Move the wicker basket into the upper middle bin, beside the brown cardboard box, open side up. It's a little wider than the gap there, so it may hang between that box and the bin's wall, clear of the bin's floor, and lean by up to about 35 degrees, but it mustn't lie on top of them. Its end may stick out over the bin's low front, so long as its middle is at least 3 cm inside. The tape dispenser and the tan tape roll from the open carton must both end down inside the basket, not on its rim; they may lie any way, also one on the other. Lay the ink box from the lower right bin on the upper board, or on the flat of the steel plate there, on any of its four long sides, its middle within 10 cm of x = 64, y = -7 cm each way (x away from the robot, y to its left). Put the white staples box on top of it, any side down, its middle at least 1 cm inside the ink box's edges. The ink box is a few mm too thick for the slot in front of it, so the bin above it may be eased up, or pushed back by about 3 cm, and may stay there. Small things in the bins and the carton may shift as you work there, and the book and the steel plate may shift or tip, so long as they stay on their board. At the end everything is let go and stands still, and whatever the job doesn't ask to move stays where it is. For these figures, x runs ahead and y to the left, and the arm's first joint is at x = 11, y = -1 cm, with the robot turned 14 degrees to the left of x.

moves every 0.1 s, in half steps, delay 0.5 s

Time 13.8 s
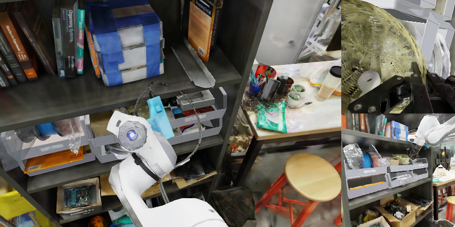C549 R473681390494575565535563431006e527623242

R501502504
hold
hold
hold
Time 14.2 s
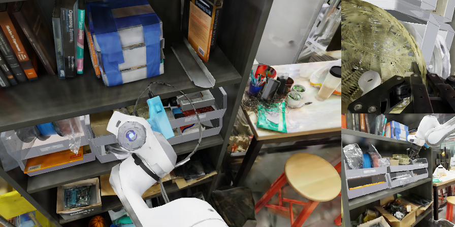C549 R474681390495575566536563431006e527623242

hold
hold
hold
R498498500500500502525
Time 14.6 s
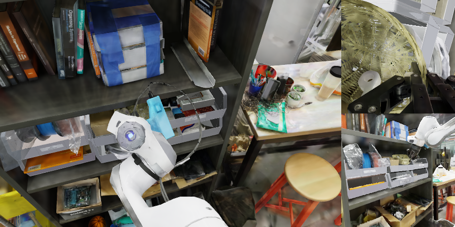C549 R474682390496575566537562431006e526623242

R498498500500500502525
R498498498500500502524
R500500498500500502515
R500490488500500502506
R502478480
